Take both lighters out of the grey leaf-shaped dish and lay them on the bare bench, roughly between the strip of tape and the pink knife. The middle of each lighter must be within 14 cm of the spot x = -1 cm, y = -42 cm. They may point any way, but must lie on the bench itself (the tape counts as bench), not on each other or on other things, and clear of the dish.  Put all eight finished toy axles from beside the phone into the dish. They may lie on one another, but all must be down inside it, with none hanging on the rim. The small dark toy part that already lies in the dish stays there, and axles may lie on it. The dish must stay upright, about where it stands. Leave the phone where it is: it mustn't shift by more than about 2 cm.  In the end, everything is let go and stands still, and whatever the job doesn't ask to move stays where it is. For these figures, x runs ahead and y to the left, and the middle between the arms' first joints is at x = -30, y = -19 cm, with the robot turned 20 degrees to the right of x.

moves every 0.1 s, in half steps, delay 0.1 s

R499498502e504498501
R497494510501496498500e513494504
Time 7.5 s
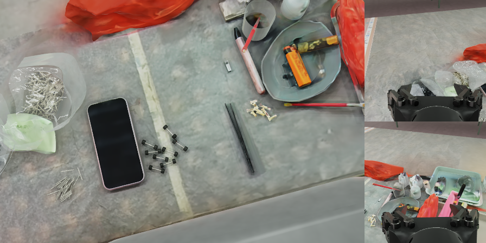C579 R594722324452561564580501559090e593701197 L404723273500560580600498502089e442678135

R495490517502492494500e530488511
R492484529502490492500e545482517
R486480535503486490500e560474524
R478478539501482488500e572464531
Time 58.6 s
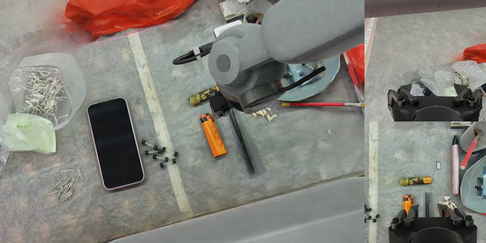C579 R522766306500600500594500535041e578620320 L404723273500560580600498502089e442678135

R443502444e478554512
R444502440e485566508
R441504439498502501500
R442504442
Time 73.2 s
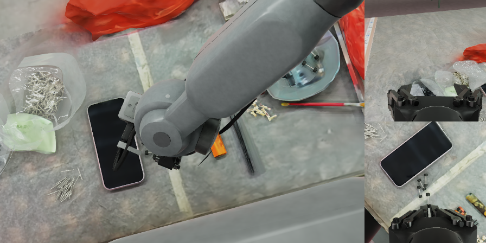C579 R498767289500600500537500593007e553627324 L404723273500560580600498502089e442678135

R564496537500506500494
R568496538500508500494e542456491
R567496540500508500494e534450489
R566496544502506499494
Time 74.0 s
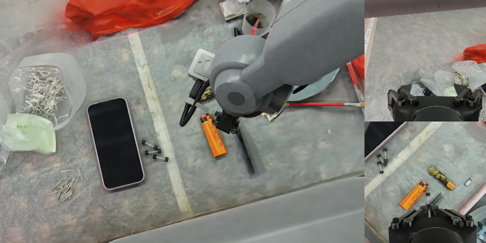C579 R523766304499600499543501590007e574615320 L404723273500560580600498502089e442678135

R566498544502506499494
R564500544502506499494
R565500542500508500494e527476485
R565500542500508500494e521474485
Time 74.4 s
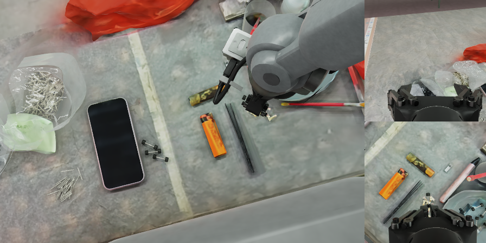C579 R535766311500600499546501589007e580610317 L404723273500560580600498502089e442678135

R568500547502506499494
R564502544502506499494
R563502541500506500494
R540502526
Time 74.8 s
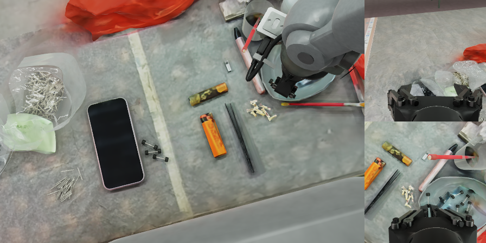C579 R547766318500600499549501587007e585606315 L404723273500560580600498502089e442678135

R537506523502506499494e499492498
R534510518e494496500
R538512521
R524508517
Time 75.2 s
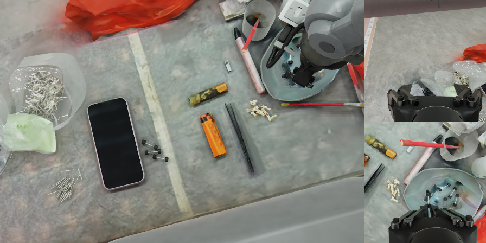C579 R554768323500600500552500586007e586606314 L404723273500560580600498502089e442678135

R514512508
R510518503
R508520502
R506516502
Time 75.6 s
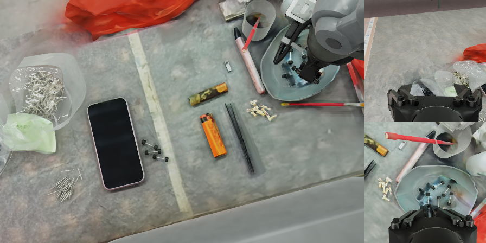C579 R557770325500600500552500586007e586607314 L404723273500560580600498502089e442678135

R502514501
R500512500
R502512501
R501512502
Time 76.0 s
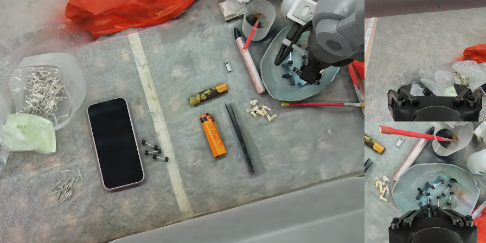C579 R558773325500600500552500585007e586609315 L404723273500560580600498502089e442678135

R501508502
R500504500499502502514
R499502502499502502510
R500502500500500500507
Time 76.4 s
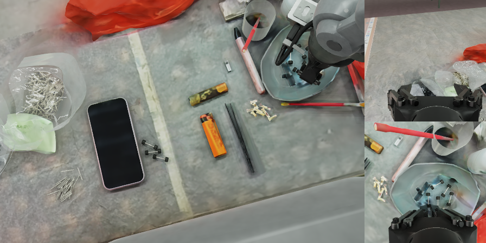C579 R558774325500600500552500585012e586610315 L404723273500560580600498502089e442678135

hold
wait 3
R495478496499498502500
R491456495501494502500
R473458486501492502500
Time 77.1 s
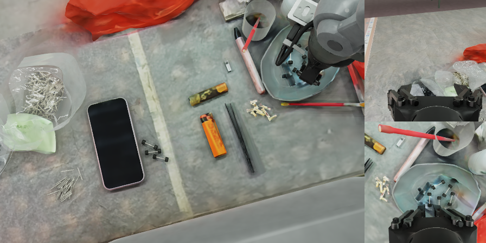C579 R557772325499600500551501586016e586609315 L404723273500560580600498502089e442678135

R457472475501494502500
R444484465501492502500
R442490464501492502500
R440494464501492504500
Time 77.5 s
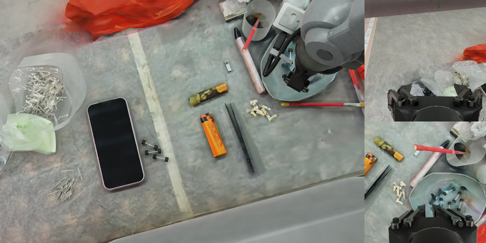C579 R550767321498600501548500588016e585605314 L404723273500560580600498502089e442678135

R440498462501492504500
R441498460499492504500
R441498460499492502500
R440498464501492502500
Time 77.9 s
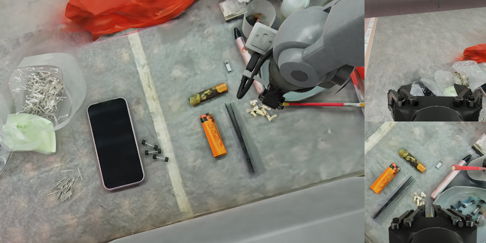C579 R537766313495600502543501590016e580607316 L404723273500560580600498502089e442678135

R439500459501490504500
R441500460499490504500
R441502460499492502500
R440502462501492502500
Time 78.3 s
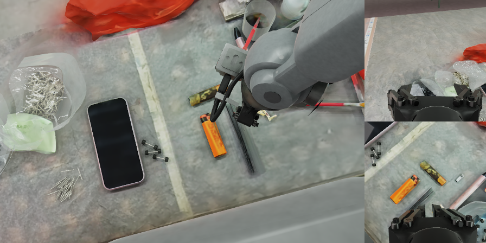C579 R526766306493600502538501592016e573609319 L404723273500560580600498502089e442678135

R439502459501490504500
R441504460501490504500
R441504460501492502500
R441506458499492502500
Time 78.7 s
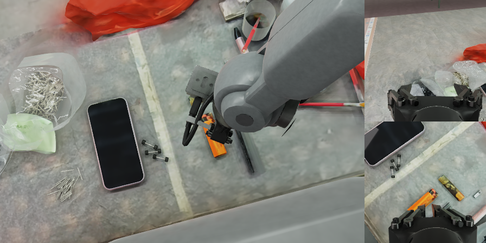C579 R514766299491600503533500594016e565613321 L404723273500560580600498502089e442678135

R439506459499492504500
R445506465501492504500
R452504472501492502500
R464504475e488534505
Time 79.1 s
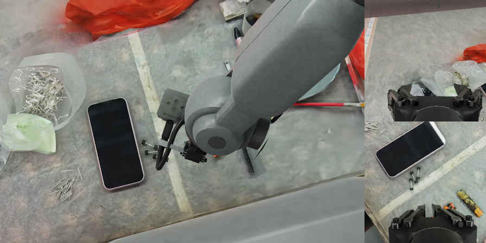C579 R503767292488599503529501596016e556618323 L404723273500560580600498502089e442678135

R477502487e509530505
R482502489499498502500
R483502493
R482502491
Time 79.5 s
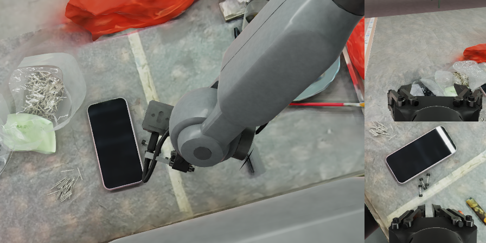C579 R498767289488599503526501596016e555623324 L404723273500560580600498502089e442678135

R484502491e506524502
R487502494499498502500e514526502
R491502495
R492502498
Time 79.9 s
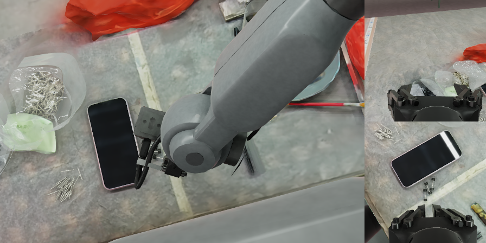C579 R495767287487599503525501597016e555626324 L404723273500560580600498502089e442678135

R491502495502498501500
R491502495e506520502
R493502496e512520501
hold
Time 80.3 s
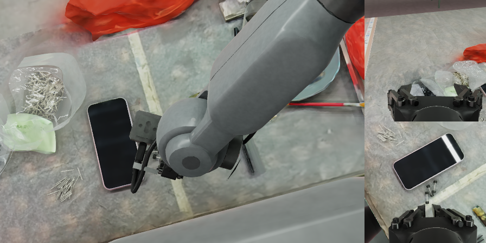C579 R494768286486599503524500597016e555628324 L404723273500560580600498502089e442678135

hold
R503500505
R503500505
hold
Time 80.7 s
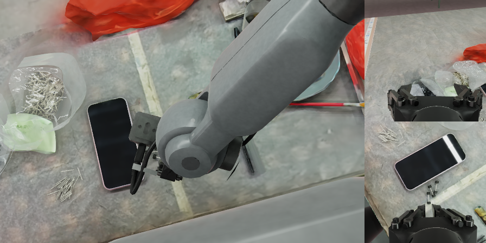C579 R493768286486599503524501597016e555629324 L404723273500560580600498502089e442678135

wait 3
R500514500
R499528502
R501534498
R497534495
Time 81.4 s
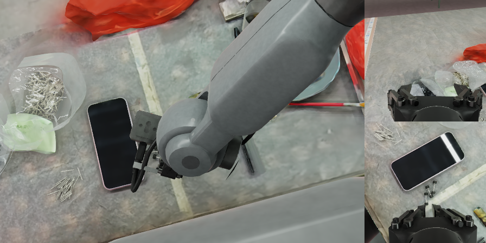C579 R494771287486599504524500597016e555631324 L404723273500560580600498502089e442678135

R497524495e504532499
R497516495e509528498
R497508495498500499484
R499504498498500499484
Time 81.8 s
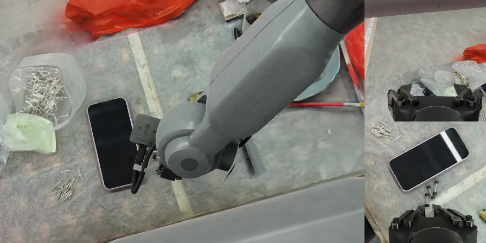C579 R493775287487599503524500597013e555636324 L404723273500560580600498502089e442678135

R499500498500500500491
R499500496500500500494
R499500496500500500494
R498500493498500501494
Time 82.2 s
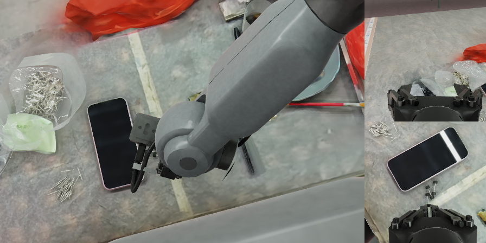C579 R493775287487599504524499597007e555636324 L404723273500560580600498502089e442678135

R497486495
R499470498
R499456504
R500448506
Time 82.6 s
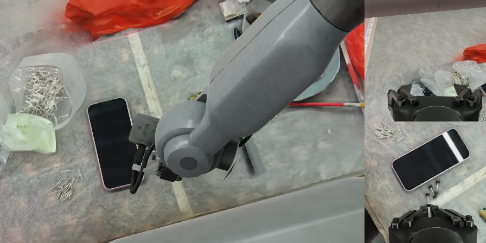C579 R493772286487599502524501597007e556634324 L404723273500560580600498502089e442678135

R498466506
R498486506
R501498504
hold
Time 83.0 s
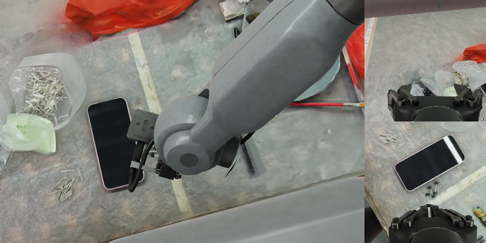C579 R493767286486599502524501597007e558630324 L404723273500560580600498502089e442678135

hold
R521498514501498498494
R541498524501496496494
R556498535501496496494
R560496536499496496494e527452493
R563496541500498494494e521446492
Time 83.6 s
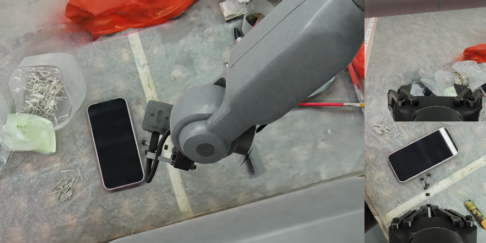C579 R501766290488599502521501598007e564626323 L404723273500560580600498502089e442678135

R562494545502496494494
R562496543
R565498542501498496494
R565498540499496496494e514454489
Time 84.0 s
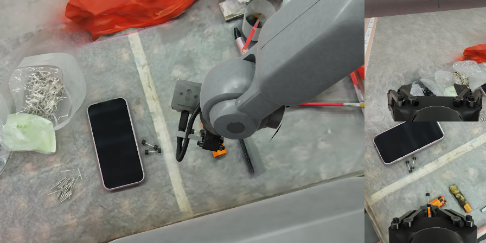C579 R512766297491600501518500598007e569617321 L404723273500560580600498502089e442678135

R563498541499496496494e503450488
R563498548504496495494
R562500543502496494494
R563500541
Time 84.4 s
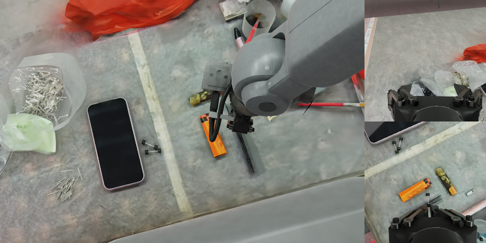C579 R523766303494600500514501599007e572611319 L404723273500560580600498502089e442678135

R564500546501498496494e510470488
R562500543501496496494e505472491
R564500544502494494494
R562502543502496494494
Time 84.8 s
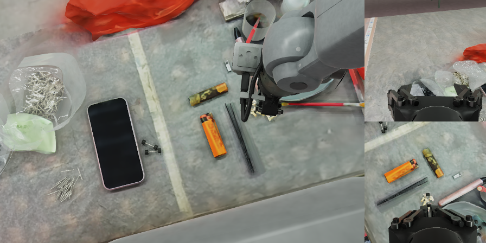C579 R536766311497600499511501599007e575605317 L404723273500560580600498502089e442678135

R561502541501498496494
R538502526
R533504522501498498494
R532506520
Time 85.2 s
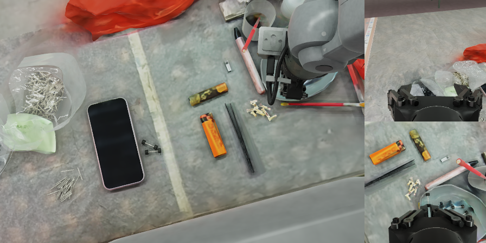C579 R546766317499600500509500600007e578603316 L404723273500560580600498502089e442678135

R536506525501498496494
R526504518
R513510512
R508516507
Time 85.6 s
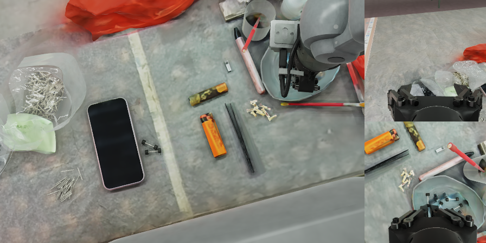C579 R551767321501600500507500600007e579603316 L404723273500560580600498502089e442678135

R508518502
R506516502
R505514504
R505512504
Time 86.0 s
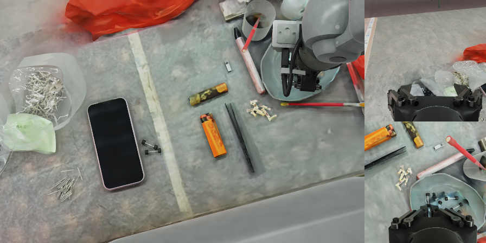C579 R553770321501600500507500600007e578606316 L404723273500560580600498502089e442678135

R503510503
R503510503
R503508503e511510499
R501506502500500500514e513508500
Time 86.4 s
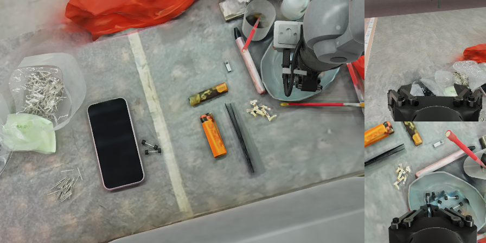C579 R554772322501600500507500600007e579607317 L404723273500560580600498502089e442678135

R500504500500500500510
R499502498500500500507
hold
hold
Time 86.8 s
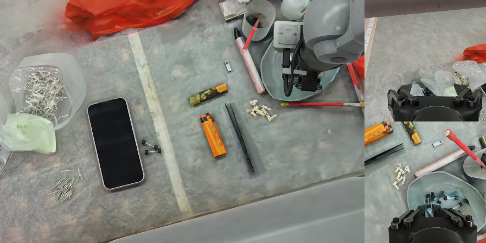C579 R554773322501600500507500600016e580608317 L404723273500560580600498502089e442678135

hold
R493480496499498502500
R484460491498496506500
R465464486500494506500
R448478479500494506500
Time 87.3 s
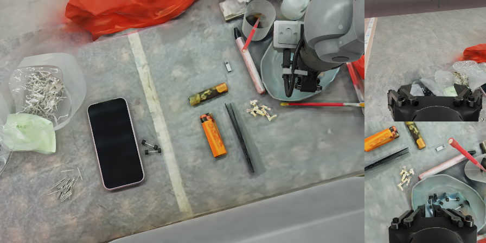C579 R552769321499600499506501600016e581605316 L404723273500560580600498502089e442678135

R436490469500494506500
R436494471500494506500
R437496465498494506500
R437496467498494506500
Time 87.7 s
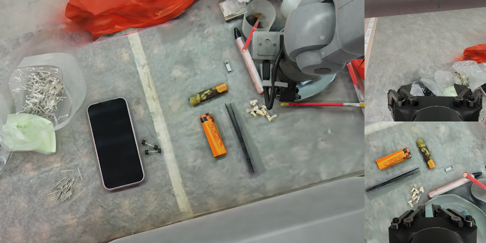C579 R540766315494600499502501600016e578604316 L404723273500560580600498502089e442678135

R435498466500492506500
R437500465501492504500
R438500463499494504500
R435500465498494506500
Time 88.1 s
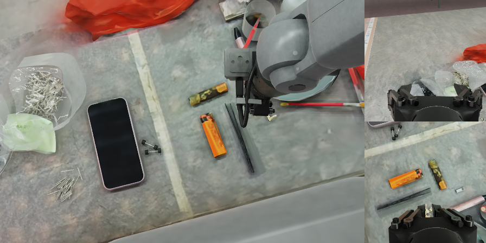C579 R528766309491600499499500600016e573607318 L404723273500560580600498502089e442678135

R435500465498492506500
R438502463498492506500
R435504465500494506500
R437504465498494506500
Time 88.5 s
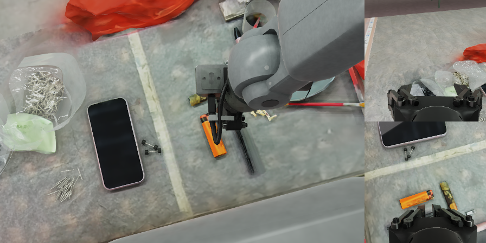C579 R515766303487599499495501600016e567610320 L404723273500560580600498502089e442678135

R436506463498492506500
R437506467501492504500
R442506469499494504500
R450506473499494504500
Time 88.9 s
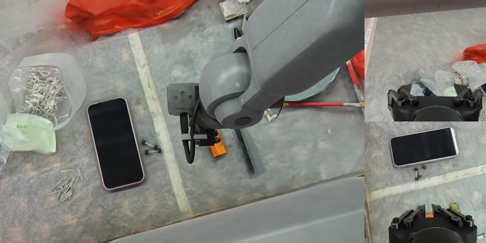C579 R504767298483599498491501600016e561614322 L404723273500560580600498502089e442678135

R460504480
R477502487
R480502490499498502500
R481504493501498504500e499516502
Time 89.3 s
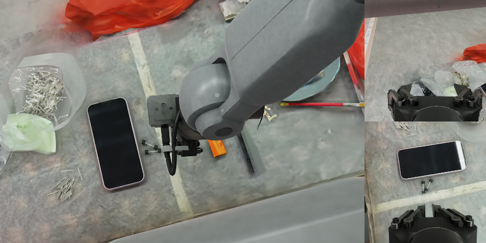C579 R496767293482598497489501599016e556617323 L404723273500560580600498502089e442678135

R480504490e499516504
R484502489
R486500492
R487502494500498500500
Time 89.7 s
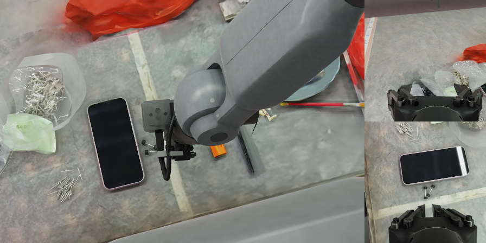C579 R494768292480598497488501599016e556619323 L404723273500560580600498502089e442678135

R487502496
R488502497
R489500495499498502500e502510501
R493500496e506510502
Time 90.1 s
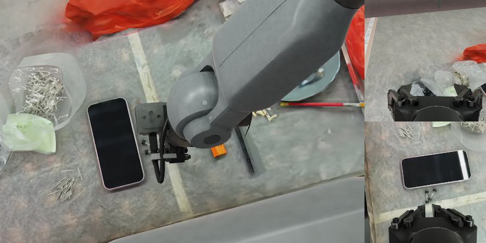C579 R491768291480598497487501599016e554620323 L404723273500560580600498502089e442678135

hold
hold
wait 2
R484508499
R466514496
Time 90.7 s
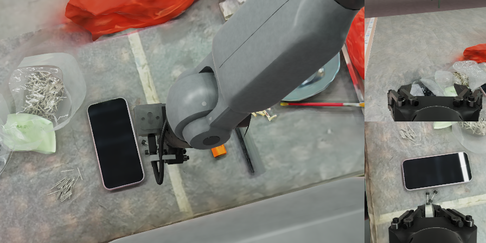C579 R490768290479598496487501599016e554622323 L404723273500560580600498502089e442678135

R464520494502498501500
R475524493
R487526494
R490524497e498532501
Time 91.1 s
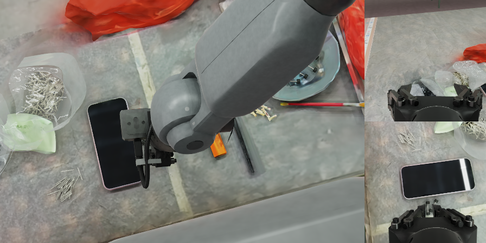C579 R485772290479598497487500599016e550626324 L404723273500560580600498502089e442678135

R492518498e506528502
R497514497
R498508501500500500484
R499502502500500500484
